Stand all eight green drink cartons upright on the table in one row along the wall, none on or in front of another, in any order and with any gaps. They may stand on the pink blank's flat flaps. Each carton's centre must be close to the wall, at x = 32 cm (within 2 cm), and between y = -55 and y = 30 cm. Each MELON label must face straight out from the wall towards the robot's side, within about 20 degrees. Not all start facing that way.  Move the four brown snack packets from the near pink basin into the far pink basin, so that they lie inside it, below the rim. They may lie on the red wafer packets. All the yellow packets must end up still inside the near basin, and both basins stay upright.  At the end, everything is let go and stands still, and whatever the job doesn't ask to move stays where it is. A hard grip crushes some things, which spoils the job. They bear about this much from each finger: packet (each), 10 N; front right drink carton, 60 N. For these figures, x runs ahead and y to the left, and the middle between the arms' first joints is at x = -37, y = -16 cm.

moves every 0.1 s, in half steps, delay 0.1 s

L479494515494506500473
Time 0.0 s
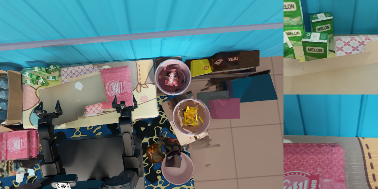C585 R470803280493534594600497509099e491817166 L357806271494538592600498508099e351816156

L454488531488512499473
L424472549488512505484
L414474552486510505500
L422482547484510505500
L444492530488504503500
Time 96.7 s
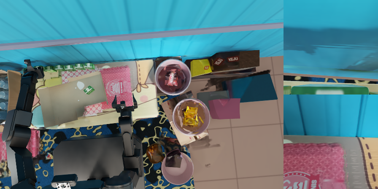C585 R470803280493534594600497509099e491817166 L325831328492578562599500514048e324767226

L497516490
L499516490
L499516490
L499514492
L498506496
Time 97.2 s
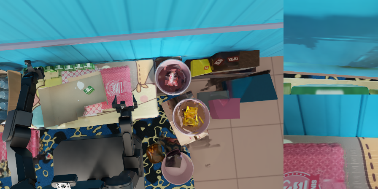C585 R470803280493534594600497509099e491817166 L325833327492579561599500514048e324767225

hold
hold
R478502500494494500476 L498500500500500500514
R458504501488486499476 L498500500500500500513
R432498503486478499487 L498484500500500500509
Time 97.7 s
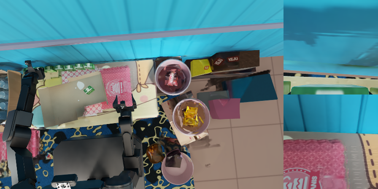C585 R469804280491538592599497511080e491817166 L325833327492578561599500514054e323767225

R419492506484476499500 L498470500
R437492505490482499500 L502466502
R435494505490482499500 L500448498
R426502503484478499500 L501430492
R427494507488480501500 L502430498
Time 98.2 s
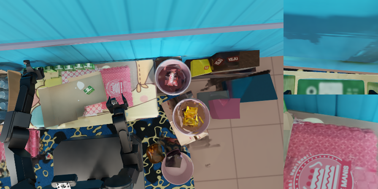C585 R455805280479551583596496527073e490816174 L325828325491580559599501515059e320766223

R431496507488480499500 L509438481510506501500
R422504502482476497500 L515440461516506501500
R431500505488480497500 L515452461514508501500
R435496507490484499500 L516468449512508501500
R436504501486482497500 L520458447514506501500
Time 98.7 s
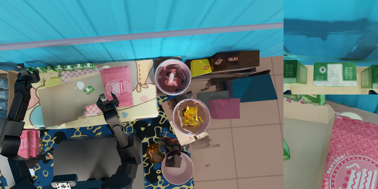C585 R440806280469563571590497543073e486815186 L325815318490574566599501514059e309766212

R426500503486478497500 L523452437516508501500
R425498505486480495500 L517450437516508501500e461514431
R429500505486480495500 L519450435518508501500e465514431
R428502503486480495500e484482557 L523454433516508499500
R439508506490484495500e494482550 L521452433516508501500
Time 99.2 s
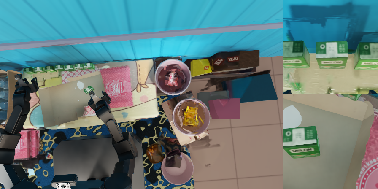C585 R426807280462572558583499555073e482813195 L327806305492566575599501510059e301769199

R453512509494486496500 L516450439516506501500
R467518508492490495500 L518454445514508501500
R475514506494494496500 L515468457510506501500
R473516510 L510480477506504500500
R473520512e507490521 L507490490
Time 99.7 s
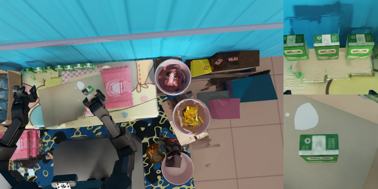C585 R419810282461577551579499561073e481811202 L330797293494558581600501507059e295768189

R475524510e511490521 L502496496
R483518509 L500496496
R499518512 L500496496
R501518512
R499516512
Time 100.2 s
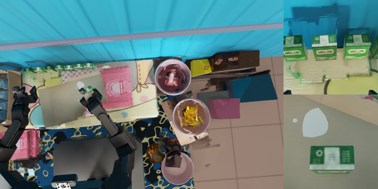C585 R413814283459576550578501563073e480810204 L331797292494557582600500506059e295768188

R497514510
R495514510
R497508508e513492515
R498504506e513492515
R502500504
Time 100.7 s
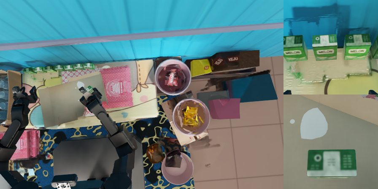C585 R412817285459576550578501563073e480809205 L330797292494557582600500506059e295767188

R506500504
R506502504
R506502504
R504500502
hold
hold
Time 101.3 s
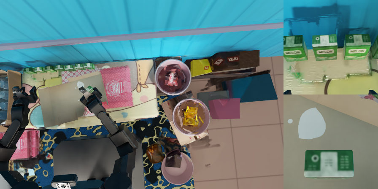C585 R412817285460577550578500563073e482808207 L330796292494557582600500506059e295767188

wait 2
R493518510
R487534519
R489536513
R487530509
R483524511
R483526511
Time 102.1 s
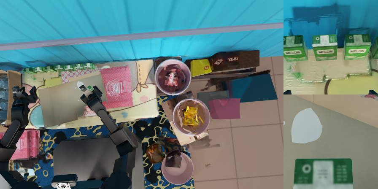C585 R412823289460576550578500562073e481808208 L330796292494557582600500506059e295767188

R485522509
R482516505
R480512505
R478508504
R478510502
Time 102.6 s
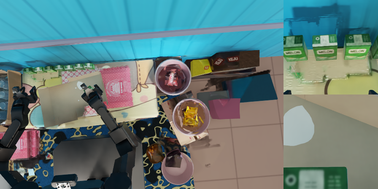C585 R411828292461577550579499562074e481807209 L330796292494557582600500506059e295767188

R478510502
R478506500
R480500499e493496508
R480494497e494496506
R484494497
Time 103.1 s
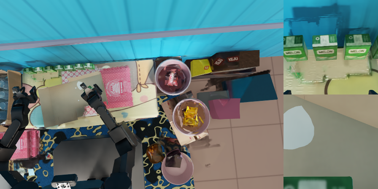C585 R410830292461577550578499562074e480807210 L330796292494557582600500506059e295767188

R490496497
R490496497
R492498497
R492498497
R494498498
R494498498
R496498498
R498500500
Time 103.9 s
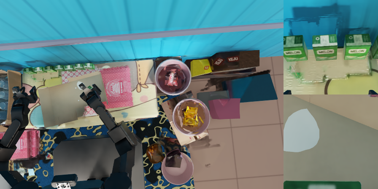C585 R409830292461577550578499563074e480807211 L330796292494557582600500506059e295767188

hold
hold
R500500500500502502494
R500500500500502502494
R498500498500500500489
R500500500500500500489
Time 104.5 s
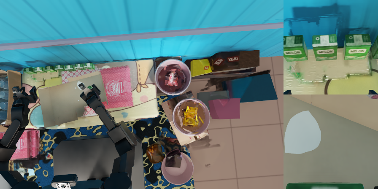C585 R408829292460577550578499563065e479807211 L330796292494557582600500506059e295767188

R500502500500500500489
R502502500500500500489
R500500500500500500489
R502500500500500500489
R500500500500500500489
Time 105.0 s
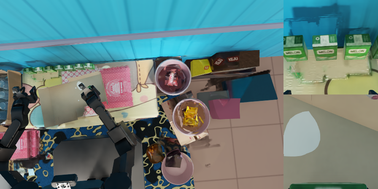C585 R408829292460577550578499563049e479807211 L330796292494557582600500506059e295767188

R502500500500500500489
R500502500500500500489
R502502500500500500505
hold
R502490500
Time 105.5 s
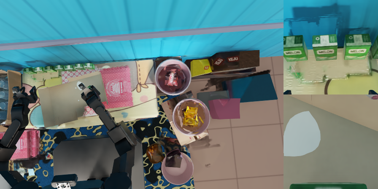C585 R408829292460577550578499563047e479807211 L330796292494557582600500506059e295767188

R502480500
R505474510500504500500
R509470519502508502500
R519460543504514502500
R527448564506520502500
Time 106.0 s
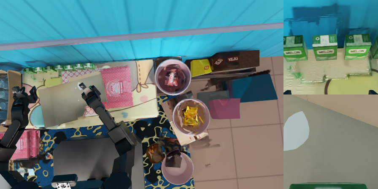C585 R410828293463578550580500560048e479806211 L330796292494557582600500506059e295767188

R531446574504524502500
R535454573502524502500
R535462569502524500500
R537464567502524500500
R533460569502524500500e495464548
